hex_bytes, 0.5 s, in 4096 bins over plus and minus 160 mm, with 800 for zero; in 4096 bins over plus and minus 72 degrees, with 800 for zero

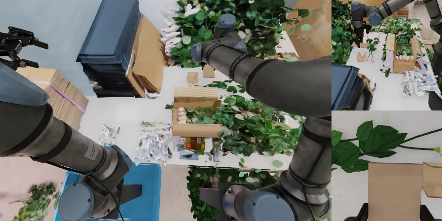R 251 681 641, -1 100 7, -100 -1 6, 74. L -416 326 378, 86 50 3, 4 -1 -100, 88. Camera 761, -2 89 46, 100 3 0

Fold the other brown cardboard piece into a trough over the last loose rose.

93F7EE9717FB7C77F466F800800800800800800000
